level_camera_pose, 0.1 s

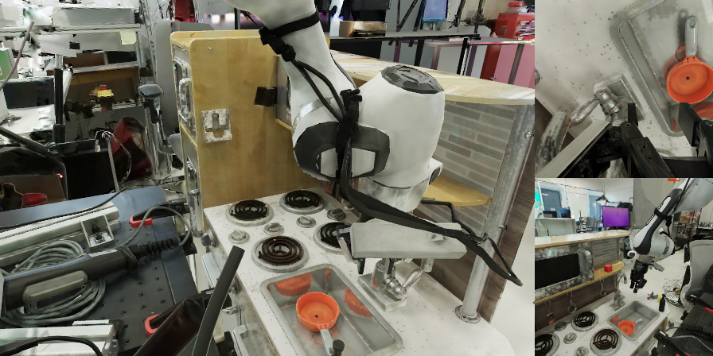R 183 405 512, 6 97 25, -100 5 6, 43. Camera 534, 0 42 91, 100 0 0
R546601378506597525400505506043

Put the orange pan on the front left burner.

R534604376502600505400502494042
